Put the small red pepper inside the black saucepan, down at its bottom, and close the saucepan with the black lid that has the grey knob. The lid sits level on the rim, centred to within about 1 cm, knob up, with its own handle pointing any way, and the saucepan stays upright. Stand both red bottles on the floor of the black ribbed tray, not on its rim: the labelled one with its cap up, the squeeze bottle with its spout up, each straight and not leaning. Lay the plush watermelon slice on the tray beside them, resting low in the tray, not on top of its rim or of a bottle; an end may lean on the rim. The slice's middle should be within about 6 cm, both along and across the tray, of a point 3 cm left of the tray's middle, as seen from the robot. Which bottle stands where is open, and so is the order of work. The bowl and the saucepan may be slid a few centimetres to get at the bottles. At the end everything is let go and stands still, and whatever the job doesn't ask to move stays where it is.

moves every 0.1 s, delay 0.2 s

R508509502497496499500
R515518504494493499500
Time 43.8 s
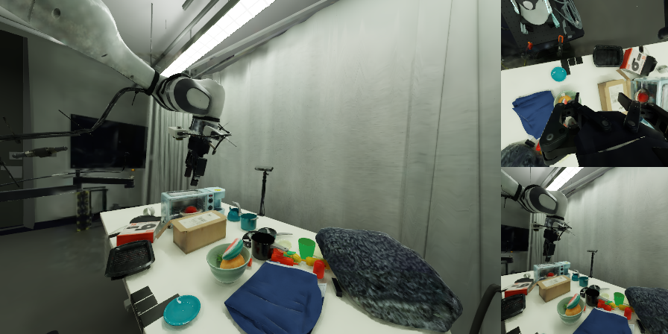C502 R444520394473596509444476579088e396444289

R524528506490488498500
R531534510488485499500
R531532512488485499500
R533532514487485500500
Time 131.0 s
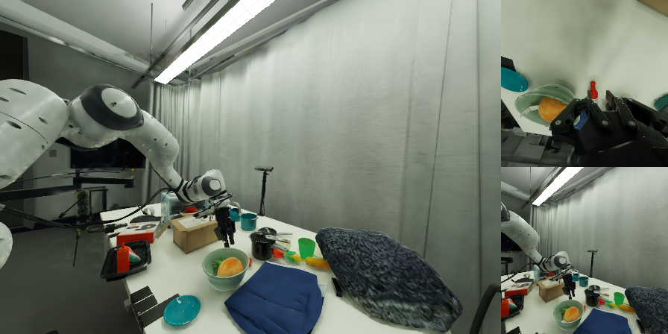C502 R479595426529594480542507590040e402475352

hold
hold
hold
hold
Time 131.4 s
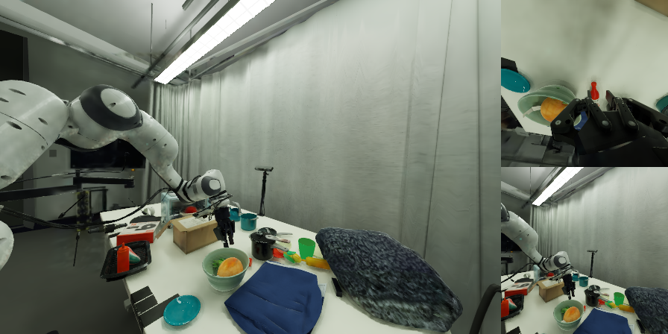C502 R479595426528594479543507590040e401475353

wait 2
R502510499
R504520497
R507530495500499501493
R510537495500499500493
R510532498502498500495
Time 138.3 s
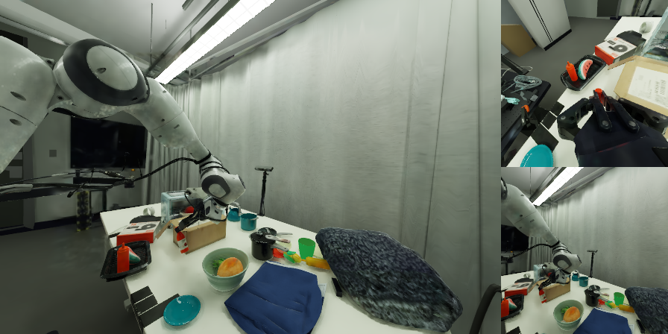C502 R420574417419559508519513597013e419461334

R465494481509504517490
R463495481509504517490
R464495482509505516490
R466496484509505515490
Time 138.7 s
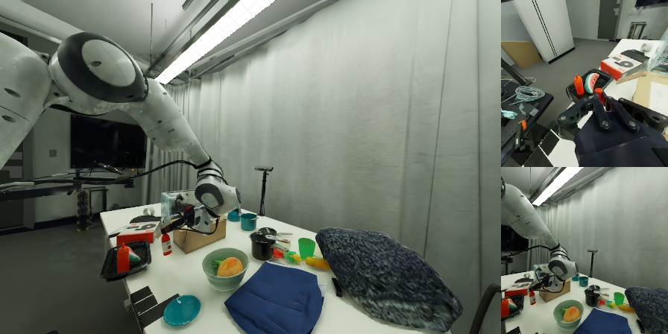C502 R409572411410543511516510598013e419460333

R475498488507505511490
R480501492506505508490
R483503495505506506490
R485504497504506505490
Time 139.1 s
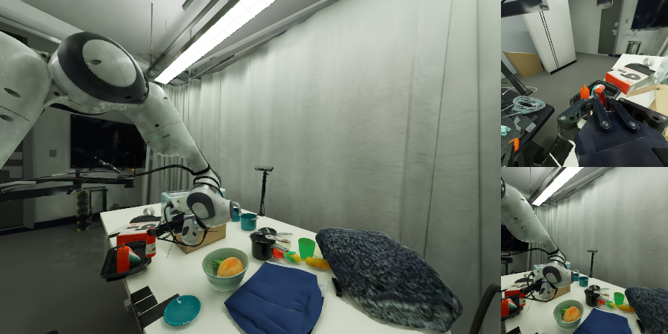C502 R399571406406530512515507599013e420460332

R487504498504505504490
R490504499503505504490
R493505500503505503490
R494507502502506502490
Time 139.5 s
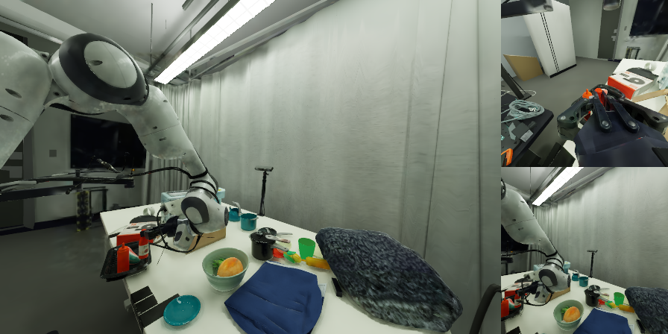C502 R394572404404526513515505599013e419460332

R495509502502506501490
R495510503502505500490
R496511503502505500490
R499510504502505499490
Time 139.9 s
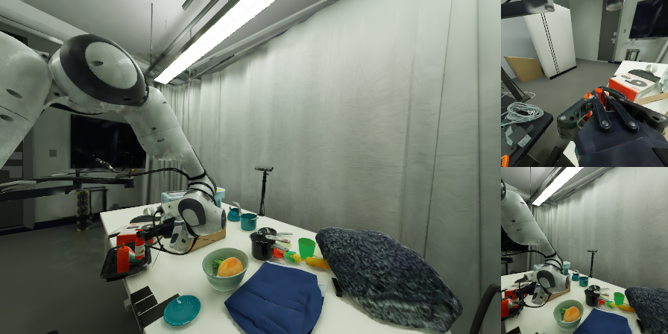C502 R392572404404524513515505599013e419460333

R501510505501506499490
R502510505501506499490
R503510505501506499490
R503511505501506499490
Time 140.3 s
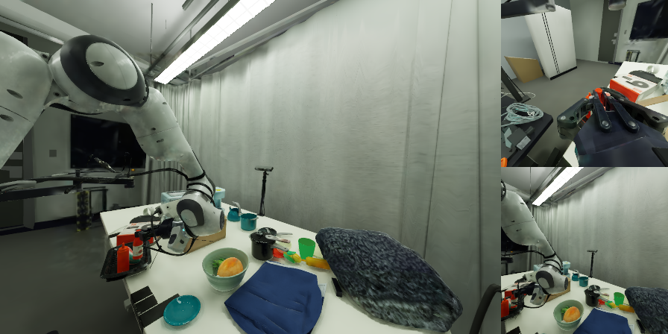C502 R391572403404523513515505599013e419460333

R503510503501505499490
R502508502501503499490
R501505501
R501502502
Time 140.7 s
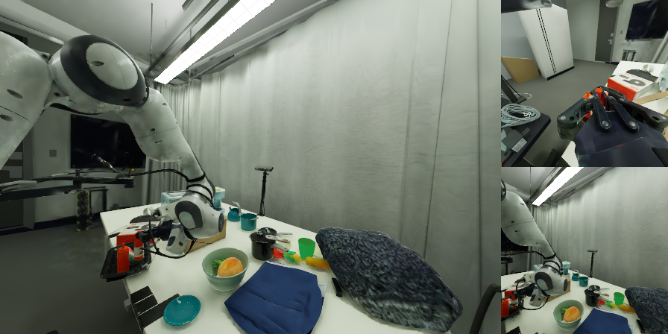C502 R391574404405524518520504598013e419460333

hold
hold
hold
R497503501
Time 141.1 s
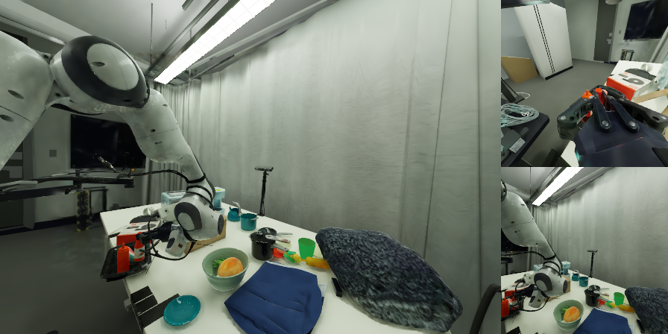C502 R391575404405524518520504598013e420461333

R493506501
R492513500
R493517500
R496515499
R498515499
R500513500
